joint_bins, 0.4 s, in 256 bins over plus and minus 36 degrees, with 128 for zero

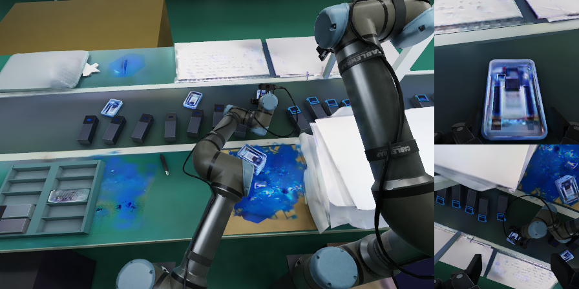R joints -80 -90 -65 -95 85 167, 559 -348 552, 32 -2 -95, -35 93 -14, 88. L joints -117 -168 -32 -28 102 -13, 886 -250 6, 70 -13 -71, -18 -98 0, 87. Camera -102 40 1047, 57 -1 -82, -5 -100 -2

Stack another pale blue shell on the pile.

128 128 128 128 128 128 254 128 128 127 128 128 128 137
